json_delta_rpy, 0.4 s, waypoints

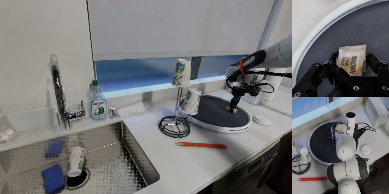R 667 -306 26, -2 -1 -100, -41 91 0, 61. Camera 131 559 469, 83 -36 -42, -37 -93 5

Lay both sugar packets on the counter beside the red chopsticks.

{"arm": {"position": {"x": -0.2, "y": 1.9, "z": 2.1}, "rotation": {"roll": 0.6, "pitch": -0.5, "yaw": 0.0}, "grip": 0.35}}
